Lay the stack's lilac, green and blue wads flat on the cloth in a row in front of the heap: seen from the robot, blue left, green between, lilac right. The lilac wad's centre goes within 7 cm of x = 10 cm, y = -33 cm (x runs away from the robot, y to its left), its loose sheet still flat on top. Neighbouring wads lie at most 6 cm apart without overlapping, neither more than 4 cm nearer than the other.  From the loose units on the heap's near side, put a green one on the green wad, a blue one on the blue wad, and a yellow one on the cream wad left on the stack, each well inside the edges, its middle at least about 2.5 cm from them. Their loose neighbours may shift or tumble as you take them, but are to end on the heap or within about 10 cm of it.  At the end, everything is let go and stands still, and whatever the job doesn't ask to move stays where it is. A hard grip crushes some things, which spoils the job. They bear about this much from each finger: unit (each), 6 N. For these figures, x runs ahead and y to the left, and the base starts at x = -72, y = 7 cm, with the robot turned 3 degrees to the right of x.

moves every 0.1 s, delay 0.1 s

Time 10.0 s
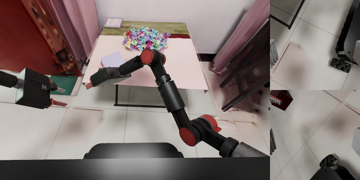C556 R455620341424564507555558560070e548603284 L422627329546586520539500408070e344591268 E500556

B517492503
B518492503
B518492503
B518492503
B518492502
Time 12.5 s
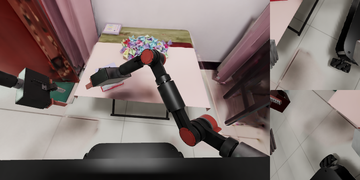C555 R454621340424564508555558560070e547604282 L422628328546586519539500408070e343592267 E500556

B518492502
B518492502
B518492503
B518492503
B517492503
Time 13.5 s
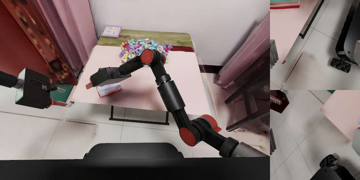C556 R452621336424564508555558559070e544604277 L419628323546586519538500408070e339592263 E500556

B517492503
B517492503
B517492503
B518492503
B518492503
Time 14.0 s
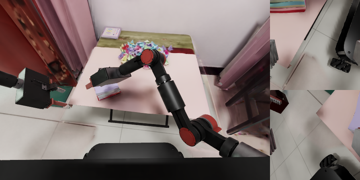C555 R454620339424564508555558560070e547603281 L421627327546586519539500408070e342591267 E500556

B518492503
B518492502
B517492502
B517492503
B517492503
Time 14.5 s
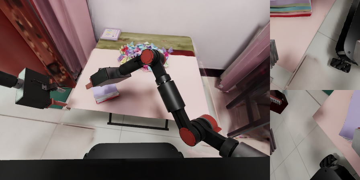C556 R449621338424564508556558559070e542604279 L416628326547586519538500407070e337592266 E500556

B518492503
B518492503
B518492502
B518492503
B517492503
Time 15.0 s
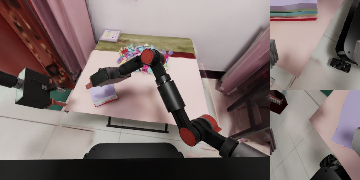C556 R453622337424564508555558560070e547605279 L421629324546586519539500408070e342593264 E500556

B517492503
B517492503
B518492502
B518492502
B518492502
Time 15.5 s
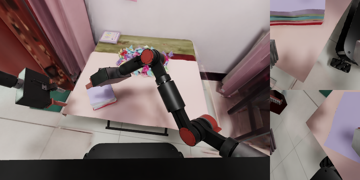C556 R450618338424564508555558559070e543601280 L417625326546586519538500408070e338589266 E500556

B518492503
B517492503
B517492503
B517492503
B518492503
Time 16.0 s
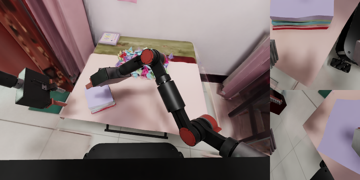C556 R453622338424564508555558560070e546605280 L421628326546586519539500408070e341593265 E500556

B518492503
B518492502
B518492502
B517492503
B517492503
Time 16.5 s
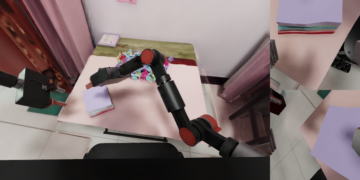C556 R454621335424564507555558560070e547604278 L421627323546586520540500408070e343592261 E500556

B517492503
B513494502
B509496501
hold
hold
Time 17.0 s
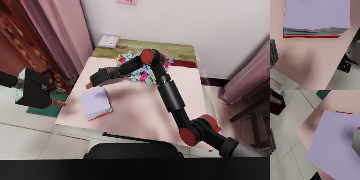C555 R456621340424564508555558559070e549605281 L423628328546586519538500408070e344593268 E500556

hold
hold
R504509500 L504511501
R507520500500501499500 L509522502
R511532500 L514533502501501500500
R513539499500502500500 L517540504
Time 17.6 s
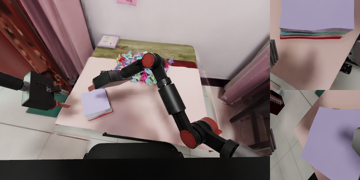C556 R455632335424565509557558559070e547611274 L423640324546586519537501407070e343601263 E500556

R511540499 L514540503
R506537499 L511537502
R502528499 L507529501
R500520499 L504521500
R497510498 L504510501
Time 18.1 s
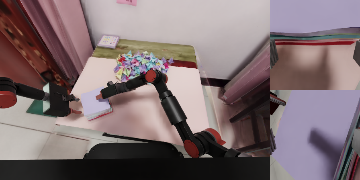C556 R458649335424564511558558558070e550617269 L428657326547586519537501407070e349610260 E500556

R495503498e502501501 L506502502
R494500498e502500502 L506499503
R494499498 L505499502
R496499498 L504499502
R496498498 L504498502
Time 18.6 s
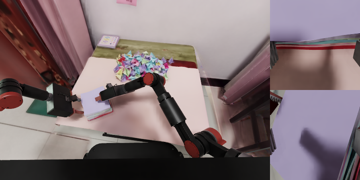C556 R457650335425565512558557558071e551618269 L430658326546587519537501407070e351612261 E500556

R496496498 L505496502
R496495498 L504495502
R497490498 L504491501
R497486498 L503487501
R497485498 L503484501
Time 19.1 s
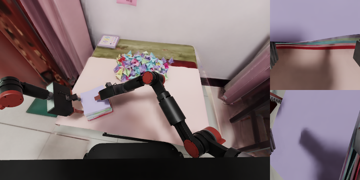C556 R456648335425566512559556558072e550617269 L430656327544588518537501407070e351611263 E500556

R498485498 L503484501
R498490498 L503490501
R498496498 L503496501
R498498498 L503498500
R498498497 L504497500
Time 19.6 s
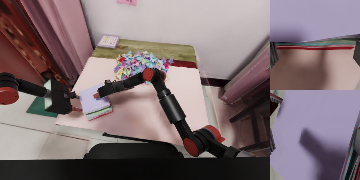C556 R456644335425565512559556558072e550616270 L430652327544588518537501407070e351610264 E500556

R498498497 L504497501
R497498498 L503497501
R497498498 L503498501
R498497498 L503498501
R498497497 L503497500
R498498497 L503497501
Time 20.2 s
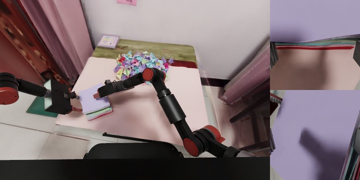C556 R456644335425565512559556558072e550617269 L430652327544588518537501407070e352610265 E500556

R498498498 L503498501
R498498498 L503498501
R498498498 L503498501
R508498496500501500500 L514498500500502498500
R518498494500503500500 L524498499501503498500
R529501492500504499500 L535498499502504497500
R536501491500505499500 L541499498501504496500
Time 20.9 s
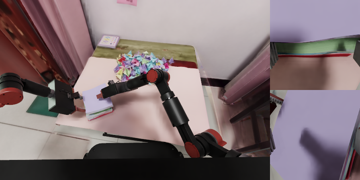C556 R464644334427566516562555556072e553621265 L438653326546587517534501406070e357613268 E500556

R545502490499506499500 L550499497501505495500
R551503489499507498500 L557498497502506495500
R555503489500508498500 L561498497502507495500
R557503488500507498500 L563498496501507495500
R557502488500507499500 L563498496501507494500
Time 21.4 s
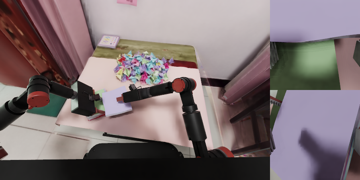C556 R489645330431568525570552549072e563630256 L462655325552584514525500403070e372619274 E500556

R556503489499508499500 L563498496502507494500
R556503489499508498500 L563498496502507494500
R557502488499507498500 L563498496501507494500
R557502488500507498500 L563498496501506494500e553507501
R556502489500508498500 L564497496501506494500e555506498
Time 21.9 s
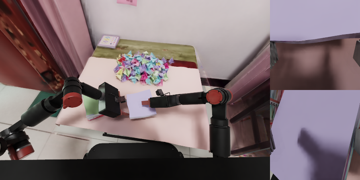C556 R523646325439571536579548538072e579637245 L496656323561579508512501401070e396623280 E500556

R556503489499508498500 L564498495500506494500
R556502489499508499500 L563497495500507495500
R556501489500507499500 L563497495500507495500
R556502489500507498500 L564497495500506494500e553491495
R556502489499507498500 L564497495500506494500e555489492
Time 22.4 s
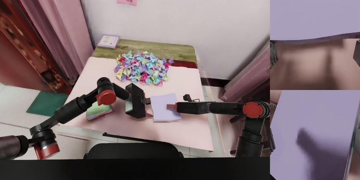C556 R554648320448573544586545526072e593639234 L528658321567574500500501400070e421620281 E500556

R556502489499508498500 L564496494499506494500
R551506490500507499500 L559500495499506494500
R547510491500506499500 L555505496499505495500
R530519493499504499500 L538513497500503496500
R515527496 L523519498500502497500
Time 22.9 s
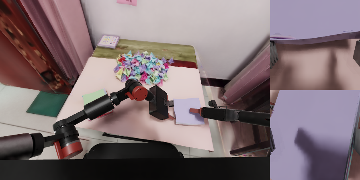C556 R578652316456575549590542516072e603638224 L552663319571570493491500400070e442612281 E500556

R504524497 L510520499
R499518499 L505513499
R500511499 L501508500
R502506498e504498493 L498504500
R506502498 L494500501
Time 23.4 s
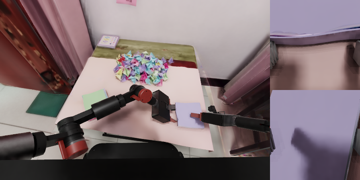C556 R582662315456575549589542515072e603637217 L556671319573568492489500401070e446609281 E500556

R510500498 L490499501
R507499499 L493500501
L497501500
hold
hold
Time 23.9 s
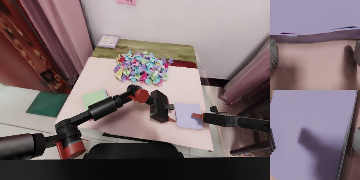C556 R583662315455575549589543515071e605636217 L554670319574567492489500401070e443611281 E500556

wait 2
R500489500 L499489501
R501479500 L499478500
R495466502 L493467501501499500500
R489458503500499500500 L486460501
R467468507501495501500 L463470503500497503500
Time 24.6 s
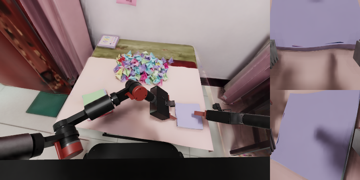C556 R581650314455575547589544515071e605637224 L551657319574567493491500400070e438614281 E500556

R448480511501493502500 L444481504500494504500
R439486512500492503500 L435490504500493505500
R438488513500492503500 L435493504499494505500e463520490
R437489513500492503500 L435493504499494505500e466517490
R437489513500491503500 L435492504500493505500
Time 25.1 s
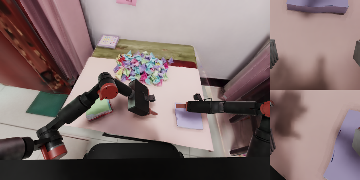C556 R554643320446573541584547527071e597638240 L523650321569572499501499400070e421622279 E500556

R437489513500491502500 L435492504500493505500
R437489513500492502500 L434492504499494505500
R437489512500492503500 L435492503499494505500
R436489512500492503500 L435492504500493505500
R436489512500492503500 L435492504500493505500
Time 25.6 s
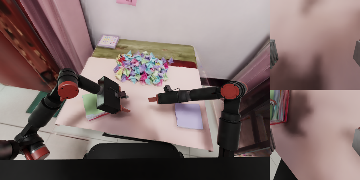C556 R521638326437571532577551539071e580635255 L489645323562578507513499401070e401626276 E500556

R437489512500492503500 L435491504499494505500
R437489512500491503500 L435491504499494504500
R437489512500491503500 L435491504500493504500
R437489512500492503500 L436491503500493505500
R438489512500492502500 L436491503499494505500
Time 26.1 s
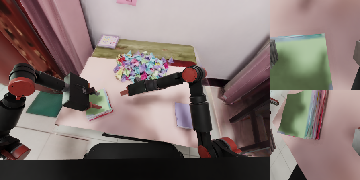C556 R484633333428567520566556550071e563625267 L451640325553583514527500404070e380623273 E500556

R446489510500493502500 L444492503499494504500
R453490509500494502500 L451493503500495504500
R464494506500495502500 L463495502500497503500
R473494505500496501500 L473496502500497502500
R487497503 L487498500
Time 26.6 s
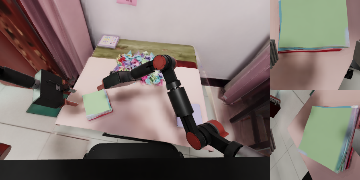C556 R462630337425565512559558556071e553615275 L428636326547586518535500406070e367619269 E500556

R497498501 L496499500
hold
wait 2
R499511499 L501511500
R498522499 L501522499
R498534497500501501500 L501534499499501500500
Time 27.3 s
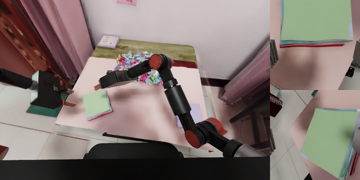C556 R461633337425565512558558557071e552615274 L427641326547587518535501406070e366621265 E500556

R497541497 L502541500
R497542496 L503541499
R497537497 L503538499
R498528498 L502528500
R499520499 L501520500
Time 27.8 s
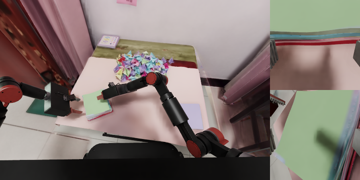C556 R459653336424564512559558557071e553619269 L428660326547587517534500406070e368626257 E500556

R496509499 L504510501
R494502498 L506502501
R494499498 L506499502
R495500498 L505499502
R496499498 L505499502
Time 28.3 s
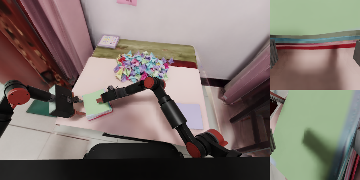C556 R457655335424564512559558557071e553620268 L430663327546587517534500406070e370627256 E500556

R496498498 L504498502
R496497499 L504497502
R496495499 L504495501
R497490499 L503491501
R498486498 L503486501
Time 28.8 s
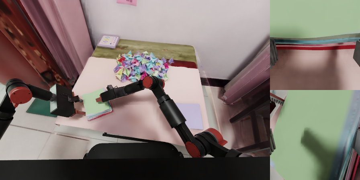C556 R457654336425565514560557557071e552619268 L430662327545588517535500406070e370627258 E500556

R498484498 L503484501
R498484498 L503483501
R498490498 L503489500
R498496498 L503496500
R498498498 L503498500
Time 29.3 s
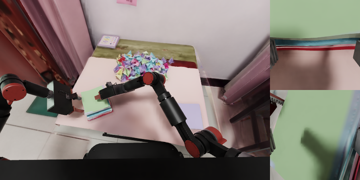C556 R457649336425565514560557557071e551618269 L430657327545588517536500407070e370626260 E500556

R498498499 L503498501
R498498499 L503498501
R498498498 L503498500
R498498498 L503498500
R498498498 L503498501
R498498498 L503498501
R498498498 L503498500
R498498499 L503498500
R498498499 L503498500
R498498498 L503498501
R508498496500502500500 L512498500501503499500
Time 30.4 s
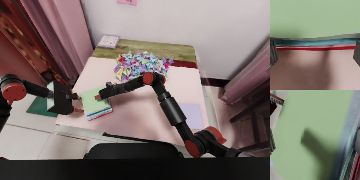C556 R457649336425565514560557557072e552619268 L430657328545588517536500407070e371626261 E500556

R517498494500504499500 L522498499501504499500
R527500492500506498500 L532498498501506499500
R534501491500507497500 L539498497500507499500
R543502489500509497500 L549498496500508499500
R550502487501510496500 L555498496501509499500
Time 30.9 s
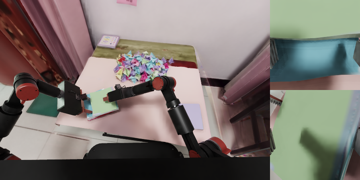C556 R471649333430568522568554550072e557625261 L444657326546588513528499404070e378627266 E500556

R554503487501511495500 L559497496501510498500
R555502487500511495500 L561497496501510498500
R555503487500511495500 L562497495501510499500
R555502488501512495500 L562497495501510499500
R555502487500512496500 L562497495501510499500
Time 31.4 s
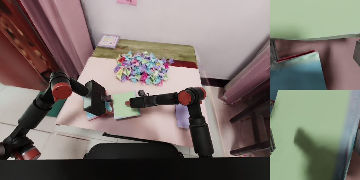C556 R500651327443574536582546535072e567634247 L473658324547588505513499401070e396626275 E500556

R555502487500511496500 L562497495501510498500
R554502488500511495500 L562497495501510498500
R554502488500511495500 L562497495501510499500
R549506489499510496500 L557501495500509499500
R545511491499510496500 L552506495500508498500
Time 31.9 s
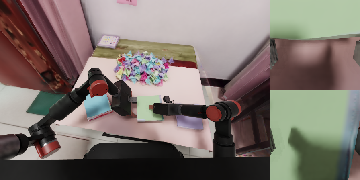C556 R533653321461579548592537515072e578638233 L506659322547588497495499400070e418621282 E500556

R528520494500506498500 L536516497500505498500
R514527496500503499500 L521523498501504498500e517502490
R504523497 L510521498e511506488
R499517498 L506516498
R500511499 L501510499
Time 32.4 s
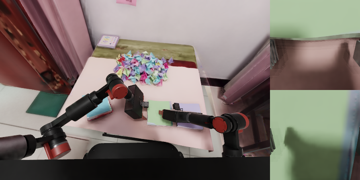C556 R542664319467580550594534508072e585639223 L515670322548588495490500401070e427620281 E500556

R502506499 L498505499
R506502498 L494501500
R511500498 L490499501
R507500499 L493500501
R502500500 L498500501e503501497
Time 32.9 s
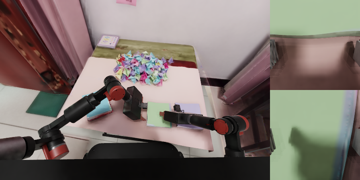C556 R544666318465580550593535509071e587639221 L514671321550587495489500401070e425621280 E500556

Le504500497
hold
hold
hold
R501488500 L500489500
R501477500 L499477500
